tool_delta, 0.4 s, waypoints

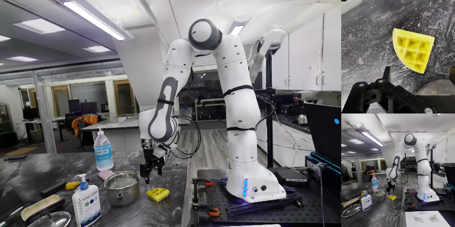R -115 423 806, 1 100 -1, -58 0 -82, 85. Camera 516, -1 13 99, 100 8 0

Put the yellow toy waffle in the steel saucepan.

R493501587501499499500
